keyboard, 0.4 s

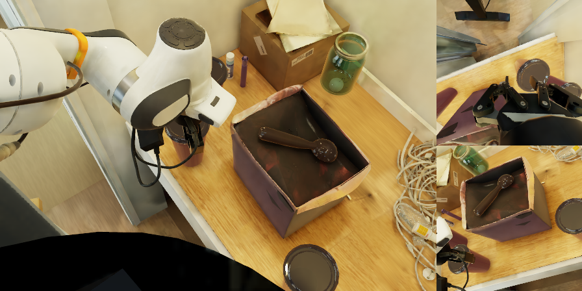R -60 782 469, -1 100 6, -26 -6 96, 61. Camera 958, 0 87 50, 100 0 0

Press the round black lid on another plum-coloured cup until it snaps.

> a3 f1 w11 x1
